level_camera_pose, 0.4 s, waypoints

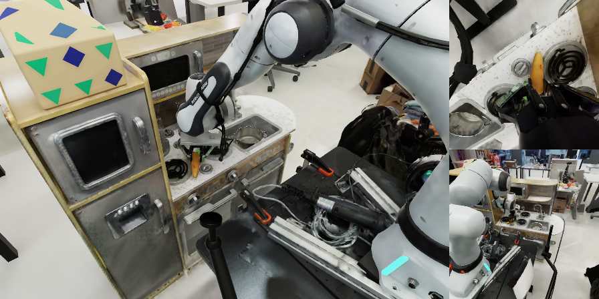R -110 705 763, -10 99 -2, -99 -10 -10, 28. Camera 798, 0 65 76, 100 0 0
R472676441490599498401490490028

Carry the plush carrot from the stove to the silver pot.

R479662448490600501401491489000
